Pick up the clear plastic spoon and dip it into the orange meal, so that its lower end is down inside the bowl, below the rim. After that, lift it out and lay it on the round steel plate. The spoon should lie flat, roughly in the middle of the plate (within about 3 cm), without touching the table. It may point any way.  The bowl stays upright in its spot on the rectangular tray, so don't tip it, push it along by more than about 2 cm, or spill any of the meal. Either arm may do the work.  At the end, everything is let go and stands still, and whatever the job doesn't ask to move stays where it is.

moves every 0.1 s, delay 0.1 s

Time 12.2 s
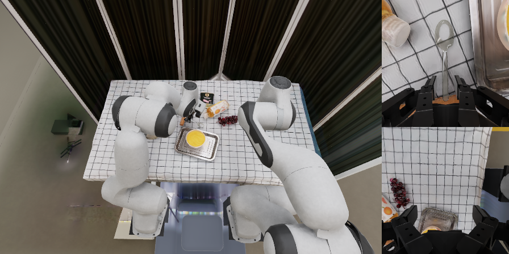C562 R574714360501600500499500400085e570631242 L498785414500600500459500409028e462644336

L500506501
L500504501
L500502501
L499500501500500500472
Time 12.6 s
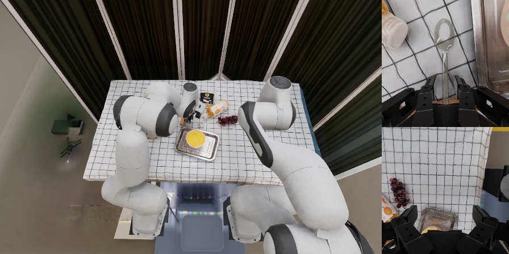C562 R574714360501600500499500400085e570631242 L498787414500600500459500409028e462645337

L499499501500500500472
L500499500500500500476
L500499500500500500486
L500500499500500500492
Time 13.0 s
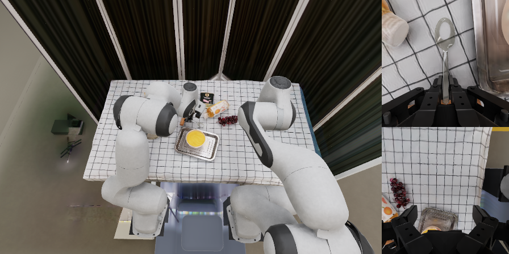C562 R574714360501600500499500400085e570631242 L498787414500600500459500409008e462644337

L500500500500500500492
L500500500500500500492
hold
L500489500
L500479500
L500467498501500503492
L500464496502500505492
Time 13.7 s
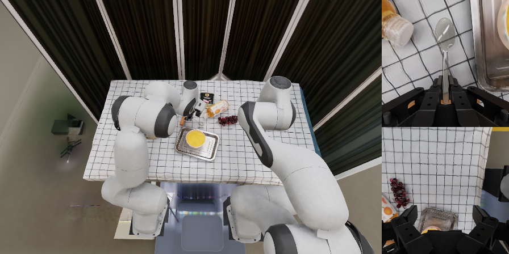C562 R574714360501600500499500400085e570631242 L498779414499600501459500409008e462641333

L500465494503500508492
L498466492503500509492
L495468488504500510492
L494470484504500510492
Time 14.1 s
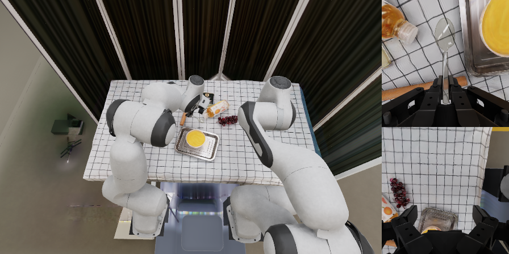C562 R574714360501600500499500400085e570631242 L498765411487599505458500409008e462634322

L493475477505500510492
L492478474505500511492
L490484470505500511492
L490487468505499512492
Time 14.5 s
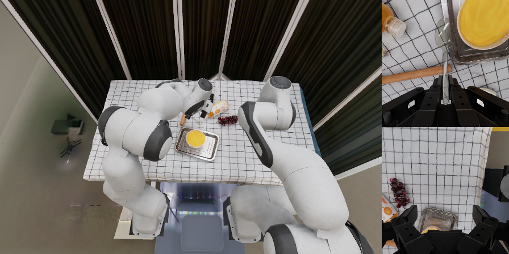C562 R574714360501600500499500400085e570631242 L495755401473595512458499409008e460628311

L491492467506499512492
L492494466506500512492
L494503470505500510492
L494509477504500508492
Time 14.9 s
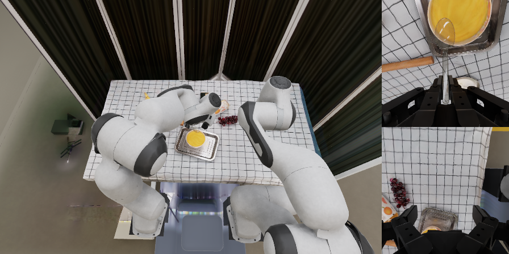C562 R574714360501600500499500400085e570631242 L492753388458589519459500409008e459626303

L495510486503500506492
L498511494502500503492
L500511500
L501514501500500501492
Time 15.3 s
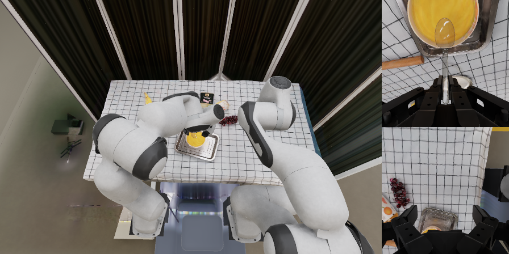C562 R574714360501600500499500400085e570631242 L491758384453586521458500409008e460626303

L501512501
L501506502
L501504502
L500506501
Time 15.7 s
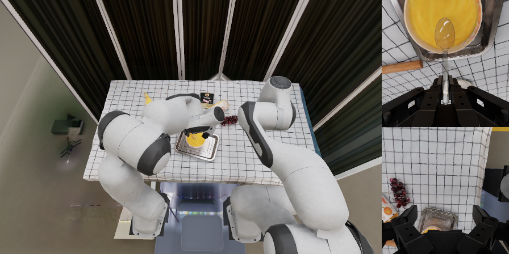C562 R574714360501600500499500400085e570631242 L491761384453585521459499409008e462627306

L500509501
L500509501
L500505502
L500502502
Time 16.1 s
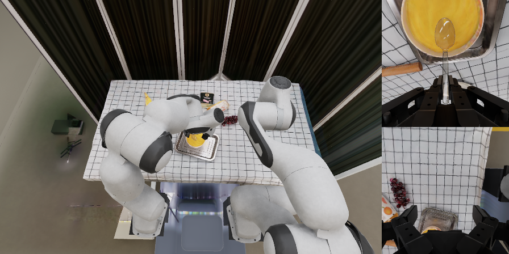C562 R574714360501600500499500400085e570631242 L491764384452585521459499409008e463627307

L500501502
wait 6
L500501500
L500503500
L500502500
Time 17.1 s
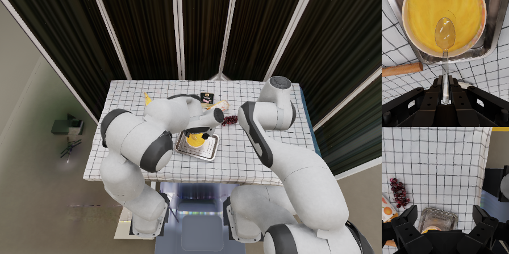C562 R574714360501600500499500400085e570631242 L491764384453585521459500409008e463628308

hold
L501490499
L501480499
L493472500499500498492
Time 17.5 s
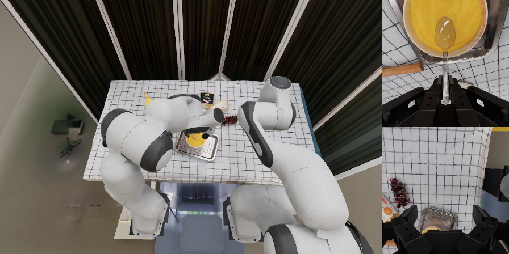C562 R574714360501600500499500400085e570631242 L491762385453585522459500409008e461627306

L485471501498500496492
L473484503497500494492
L469493506496500493492
L468501506496500493492
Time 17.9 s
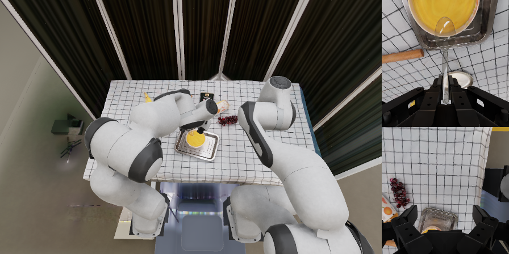C562 R574714360501600500499500400085e570631242 L482754387459589519459500409008e455624299

L468502507496500492492
L469502506497501492492
L468503505497501492492
L469505505496500492492
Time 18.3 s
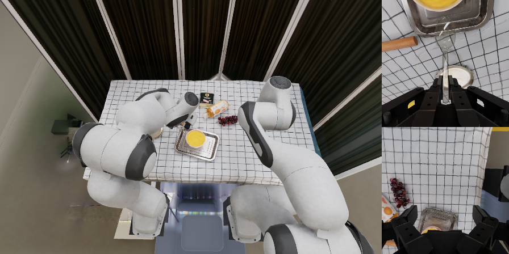C562 R574714360501600500499500400085e570631242 L468755391468594515459500409008e450623298

L470505506496500491492
L470506507496501491492
L470508507496501491492
L471510506496500491492
